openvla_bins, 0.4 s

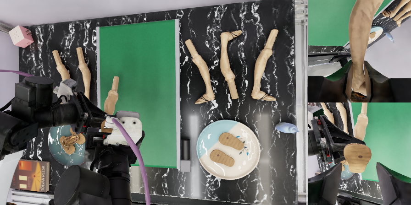R -109 81 465, -18 -65 74, 94 10 32, 62. L -136 50 545, 70 -6 71, 49 -68 -54, 20. Camera 705, -20 1 -98

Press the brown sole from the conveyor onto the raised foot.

167 142 129 118 146 123 182 124 120 132 138 119 134 0
